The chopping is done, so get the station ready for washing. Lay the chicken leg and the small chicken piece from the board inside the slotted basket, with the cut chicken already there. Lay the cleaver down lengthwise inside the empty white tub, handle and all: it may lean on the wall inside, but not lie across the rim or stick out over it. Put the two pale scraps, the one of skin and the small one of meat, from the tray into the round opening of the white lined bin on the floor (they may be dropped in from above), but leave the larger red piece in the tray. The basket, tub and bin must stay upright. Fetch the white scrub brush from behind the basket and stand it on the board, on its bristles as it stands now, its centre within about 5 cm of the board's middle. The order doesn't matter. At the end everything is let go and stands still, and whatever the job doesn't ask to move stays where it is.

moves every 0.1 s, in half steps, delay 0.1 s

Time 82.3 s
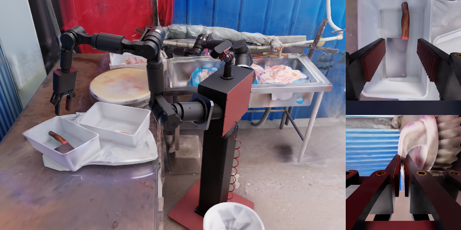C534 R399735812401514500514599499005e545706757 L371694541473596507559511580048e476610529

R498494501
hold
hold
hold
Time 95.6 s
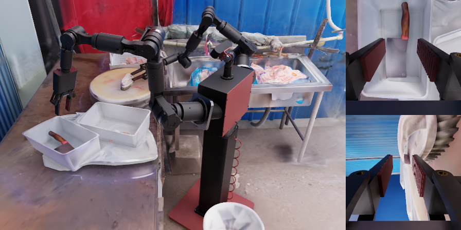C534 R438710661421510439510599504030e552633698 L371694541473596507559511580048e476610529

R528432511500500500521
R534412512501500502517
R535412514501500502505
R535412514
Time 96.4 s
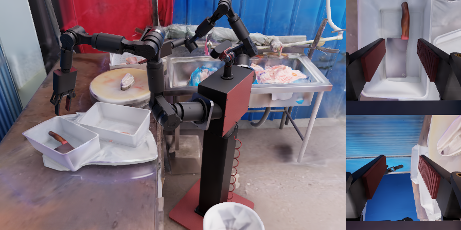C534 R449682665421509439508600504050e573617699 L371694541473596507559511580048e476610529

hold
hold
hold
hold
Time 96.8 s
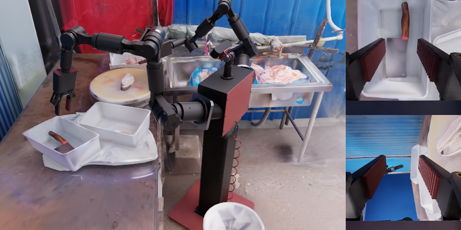C534 R449682665421509439508600504050e573617699 L371694541473596507559511580048e476610529

hold
hold
hold
hold
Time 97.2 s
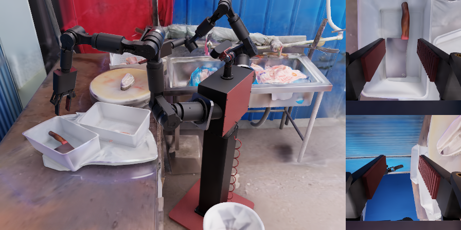C534 R449682665421509439508600504050e573617699 L371694541473596507559511580048e476610529

hold
hold
hold
hold
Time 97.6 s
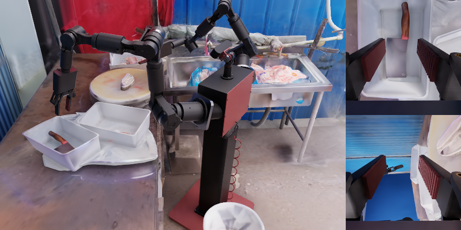C534 R449682665421509439508600504050e573617699 L371694541473596507559511580048e476610529

done
